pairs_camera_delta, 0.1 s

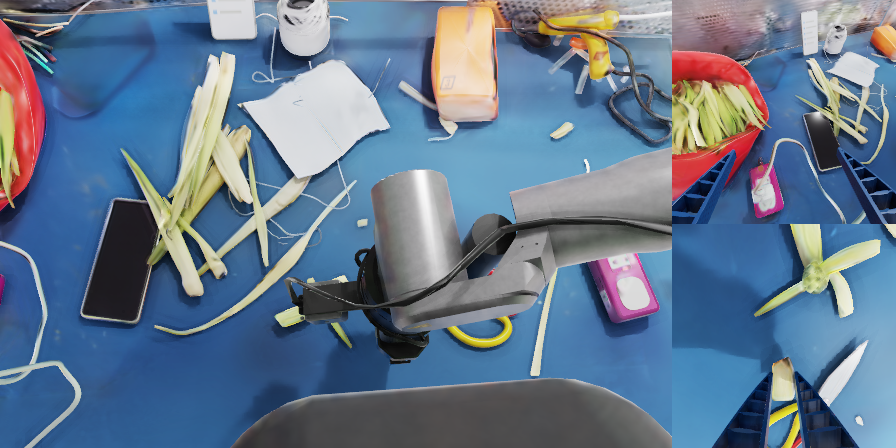R 76 118 747, 0 34 94, -7 -94 34, 20. L -423 27 560, 26 -50 82, 95 27 -13, 101. Camera 779, 0 -35 -94

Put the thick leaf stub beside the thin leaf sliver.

R: position x=+2 y=-2 z=-1 rotation rx=+0.1 ry=+0.0 rz=+0.1 grip=-20
